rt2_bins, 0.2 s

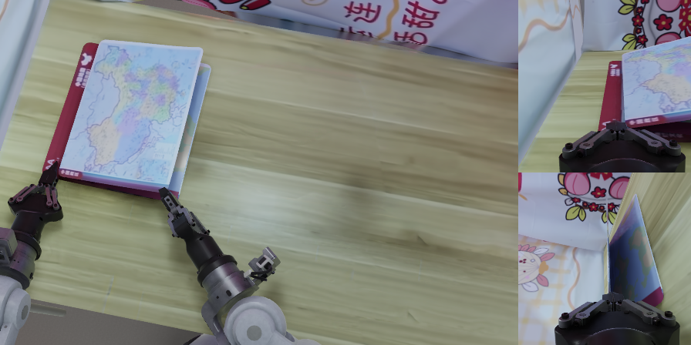R 400 210 71, 69 70 -19, -1 -26 -97, 1. L 417 423 8, 90 6 -43, 6 -100 -1, 0. Camera 175 -6 1110, 26 5 -96, 19 -98 0

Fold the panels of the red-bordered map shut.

0 128 119 154 135 127 125 255 128 128 128 128 128 128 255
